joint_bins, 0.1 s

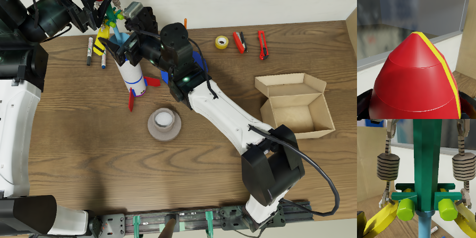R joints 31 108 87 25 -22 -1, 472 102 374, 60 80 5, 80 -60 2, 97. L joints -2 97 102 -4 47 -2, 481 111 486, 67 -75 0, -75 -67 2, 68. Camera 54 -25 835, 34 -2 -94, -7 -100 0

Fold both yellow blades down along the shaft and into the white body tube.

128 129 127 129 128 127 254 128 128 128 130 128 128 71
